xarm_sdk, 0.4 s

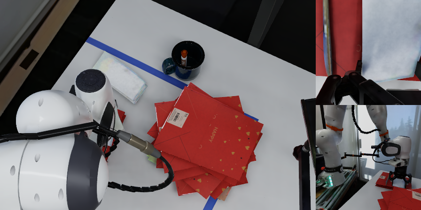R 477 24 33, 0 0 -100, 98 -18 0, 82. Camera 50 -183 1251, 40 5 -91, 12 -99 0
arm.set_servo_cartesian([476.7, 23.8, 33.0, -179.7, 0.0, 79.7])
arm.set_gripper_position(788)

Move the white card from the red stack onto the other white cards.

arm.set_servo_cartesian([479.1, 22.1, 55.5, -179.8, 0.0, 79.3])
arm.set_gripper_position(397)
